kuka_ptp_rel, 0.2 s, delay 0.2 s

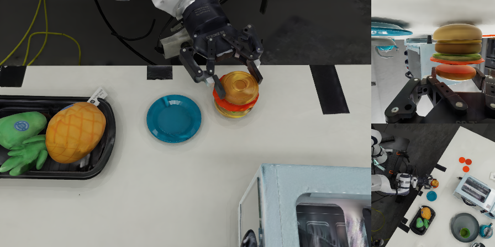R joints -79 64 45 -131 128 127 154, 586 -101 77, 98 17 -12, -17 99 2, 64. Camera 873 -268 564, -44 12 -89, 24 97 1

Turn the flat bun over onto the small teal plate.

PTP_REL {A1 -0.06, A2 -3.88, A3 1.11, A4 -0.68, A5 3.19, A6 2.29, A7 -9.65}
GRIP(54.1)
